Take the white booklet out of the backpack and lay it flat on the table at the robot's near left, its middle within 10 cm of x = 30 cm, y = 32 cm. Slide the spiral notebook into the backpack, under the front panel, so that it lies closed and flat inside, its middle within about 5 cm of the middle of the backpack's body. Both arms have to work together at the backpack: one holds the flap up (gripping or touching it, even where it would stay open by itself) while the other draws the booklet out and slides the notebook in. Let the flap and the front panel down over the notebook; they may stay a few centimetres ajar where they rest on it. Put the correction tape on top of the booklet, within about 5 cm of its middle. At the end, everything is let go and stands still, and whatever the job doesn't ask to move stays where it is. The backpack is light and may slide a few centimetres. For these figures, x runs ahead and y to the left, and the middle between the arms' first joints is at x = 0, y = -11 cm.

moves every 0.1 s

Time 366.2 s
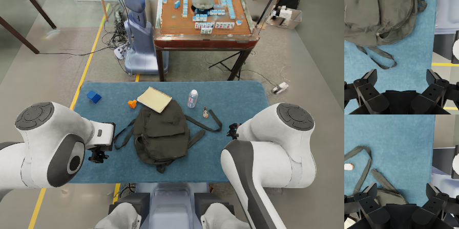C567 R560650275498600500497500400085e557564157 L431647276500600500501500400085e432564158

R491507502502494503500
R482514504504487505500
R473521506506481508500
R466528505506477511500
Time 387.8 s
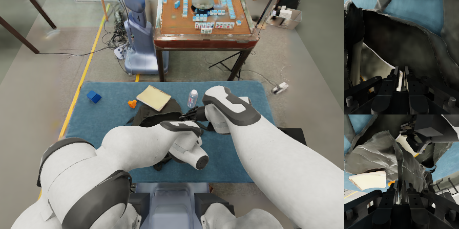C567 R511674319428567515455470416010e552559217 L503718306468576556538565434009e452578246

L499505500
L499505500
L499505500
L499505500
L499505500
L499505500
L499505500499500499491
L499505500499500499491
L499505500499500499491
L499505500
L499505500
L499505500
L499505500
L499505500
L499505500
L499505500
L499505500
L499505500
L499505500
L499505500
L499505500
L499505500
L499505500
L499505500
L499505500
L499503500
L499501500
L500499499
L500497499
L502496496
L504495492
L507495488
L509494483
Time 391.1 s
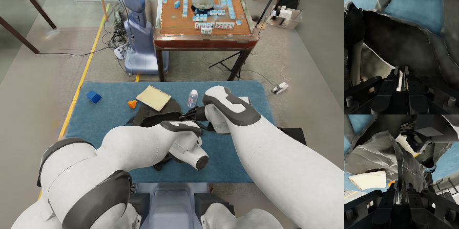C567 R511674319428567515455470416010e552559217 L503718306468576556538565434008e452578246

L512494478
L513494475
L509494477
L505494478
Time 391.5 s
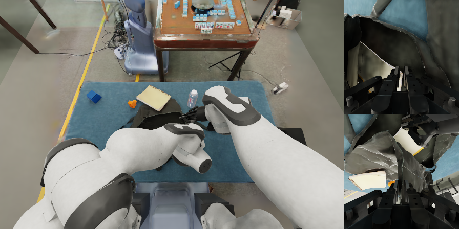C567 R511674319428567515455470416010e552559217 L507717303469576557537565434008e454578246

L501494480
L499494482499497501492
L497494484499497501492
L496494486499497501492
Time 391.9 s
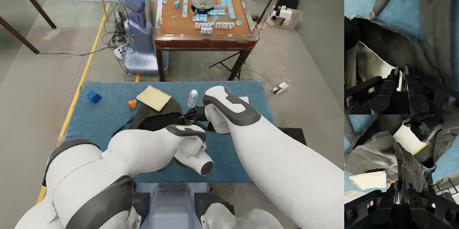C567 R511674319428567515455470416010e552559217 L508717301469576557537565434008e455578245

L496493487
L496492488
L494488488498495500514
L494484489499494500511
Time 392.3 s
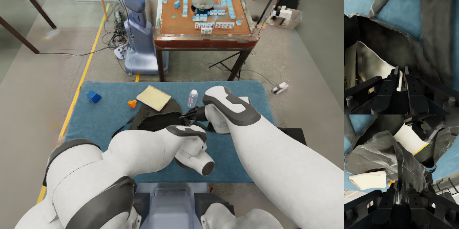C567 R511674319428567515455470416010e552559217 L508717300467576556539565434013e455577245

L494484491499496500511
L496486492
L496488493
L494489495
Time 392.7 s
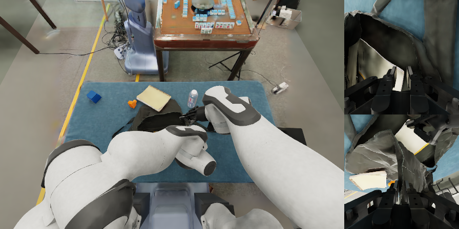C567 R511674319428567515455470416010e552559217 L508716299466577554541564435019e455577244

L493489496
L494490497
L495491499
L497494500
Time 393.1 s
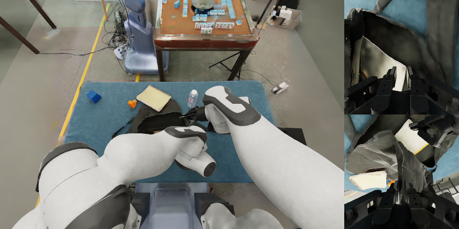C567 R511674319428567515455470416010e552559217 L507714298466576555541565436019e455575242

L498498501
hold
L501503500
L502503500
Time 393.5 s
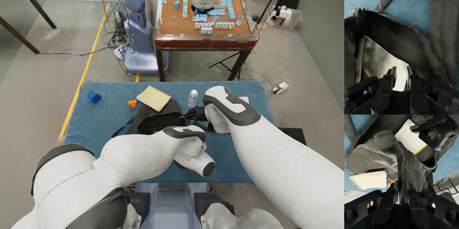C567 R511674319428567515455470416010e552559217 L506712298466576555541564435019e454574241

L503503500
L502503500
L502503500
L502503500
L502503500
L502503500
L502503500
L502503500
L502502500
L502502501
L502501501
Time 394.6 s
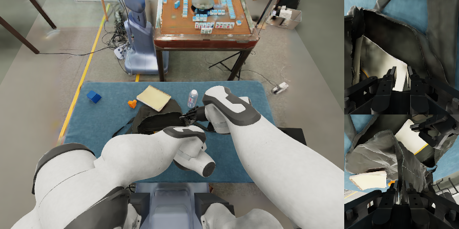C567 R511674319428567515455470416010e552559217 L506713298466577554541564435019e454574241

L502500502
L502499502
hold
hold
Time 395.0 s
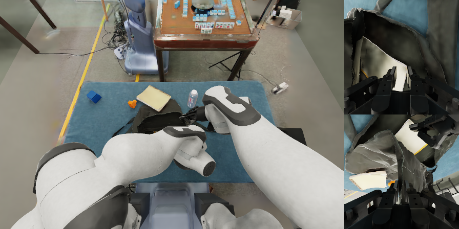C567 R511674319428567515455470416010e552559217 L507713298466577554541564435019e454574242

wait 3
L502501501500499501500
L504503503500497501500
L504504503500497501500
L503506503
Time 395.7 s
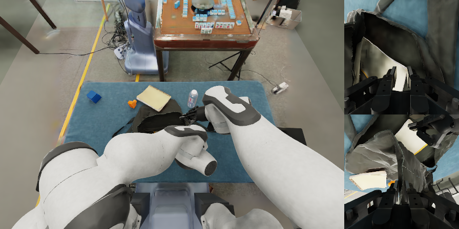C567 R511674319428567515455470416010e552559217 L508713299465577554542564435019e455575242

L501507502
L499507501
L498506502
L498506502
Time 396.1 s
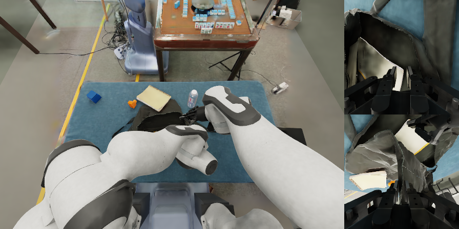C567 R511674319428567515455470416010e552559217 L509715298465577553542563435019e455577244

L498506503
L498506503
L498507503
L498508503
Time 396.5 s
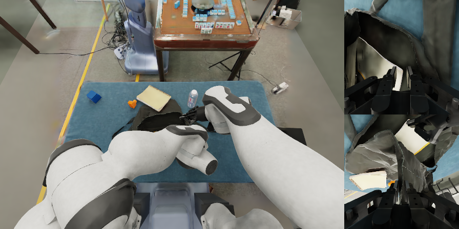C567 R511674319428567515455470416010e552559217 L508716298464577553542563435019e456577244

L498508503
L498507503
L498506503
L498505503
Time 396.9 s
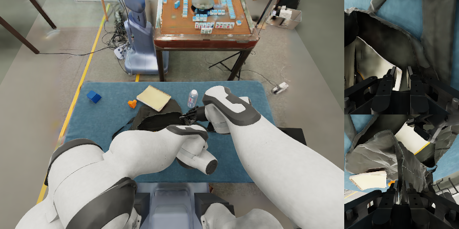C567 R511674319428567515455470416010e552559217 L508717298464577552542563435019e456578245

L499504503
L499503502
L500502502
hold
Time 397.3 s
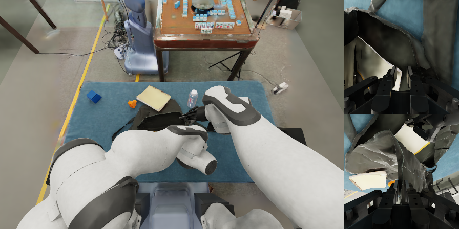C567 R511674319428567515455470416010e552559217 L508717299464577553542564436019e456578245

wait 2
L500499500
L500497500
L499497501
L499497502
L498497503
L497497504
L496497506
L496497506
L497498505
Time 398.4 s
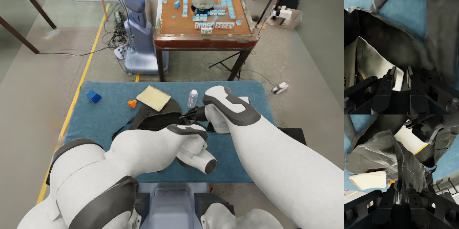C567 R511674319428567515455470416010e552559217 L507717300463576553542565437019e456578245

L498498503
L499499502
L499501501
L499502501
L499503501
L499505501
L499506501
L499507500499501499494
L499508500499500499494
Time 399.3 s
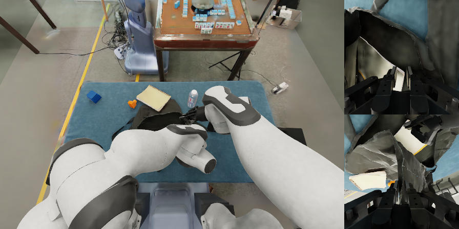C567 R511674319428567514455470416010e552559217 L507717301463576554542565437016e456578245

L499508500499500499488
L499507500499500499493
L499507500499500499494
L499507500499500499495
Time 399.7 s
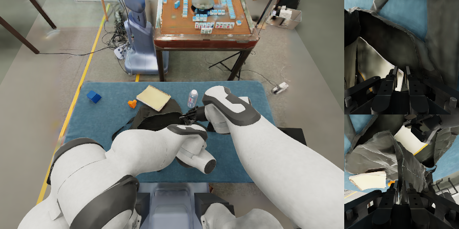C567 R511674319428567514455470416010e552559217 L507718301464576554542565437012e456579246

L499507500
L499507499
L499507499
L499507499
L499507499
L499507499498500499488
L499507499
L499507499
L499507499
L499507499
L499507499
L499507499
L499507499
L499507499
L499507499
L499507499
L499507499
L499507499
L499507499
L499507499
L499507499
L499507499
L499507499
L499507499
L499502500
L500498500499500500490
L500492499503500502490
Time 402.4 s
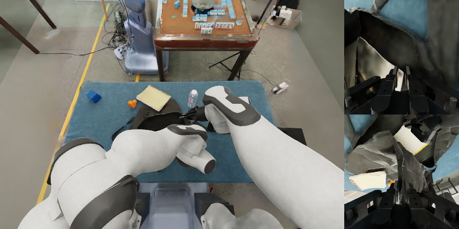C567 R511674319428567514455470416010e552559217 L507717301463575555542566438012e457579245

L501487498506500505490
L503477493512500508490
L505469488517501511490
L507458482516501510490
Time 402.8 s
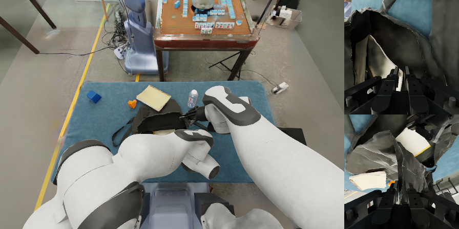C567 R511674319428567515455470416010e552559217 L507714300458568560538574444010e460579244

L509449478513502507490
L507441477508501504491
L501431476504500502492
L496422475499499499492
